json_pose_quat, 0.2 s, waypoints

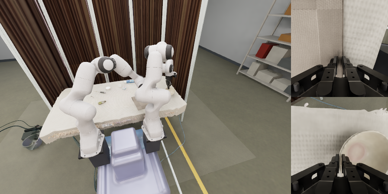R 455 -595 59, -20 1 -98, -98 -1 19, 5. L 253 -317 25, 0 0 -100, -99 -15 0, 10. Camera -645 -38 874, 76 -19 -62, -25 -97 -1
{"right": {"position": [0.455, -0.595, 0.059], "rotation": [0.066, 0.705, -0.702, -0.072], "gripper": 0.005}, "left": {"position": [0.253, -0.317, 0.025], "rotation": [0.002, -0.758, 0.652, 0.001], "gripper": 0.010}}

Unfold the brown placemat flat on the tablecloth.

{"right": {"position": [0.456, -0.596, 0.058], "rotation": [0.069, 0.706, -0.702, -0.070], "gripper": 0.000}, "left": {"position": [0.266, -0.314, 0.073], "rotation": [0.000, -0.757, 0.653, 0.002], "gripper": 0.000}}
